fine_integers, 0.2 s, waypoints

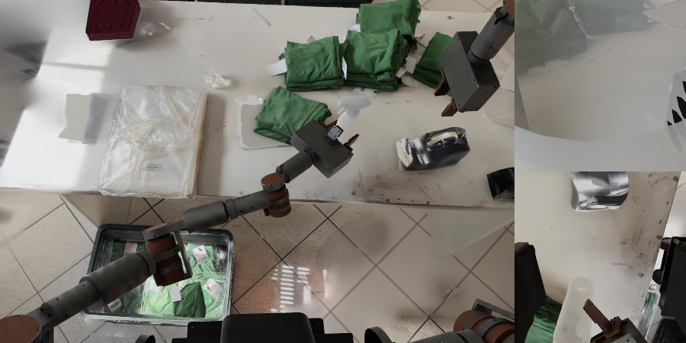R 536 -444 291, 0 1 -100, -100 -4 0, 52. L 573 -254 109, 63 -75 -22, -77 -64 0, 57. Camera -1 18 1033, 44 -3 -90, -3 -100 1
53602,-44442,29134,-22648,21734,132,5162,57301,-25449,10900,19092,-8965,15315,5736

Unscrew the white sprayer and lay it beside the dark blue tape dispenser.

53507,-44711,28898,-22686,21704,151,5228,57295,-25470,9886,19033,-8915,15323,1698
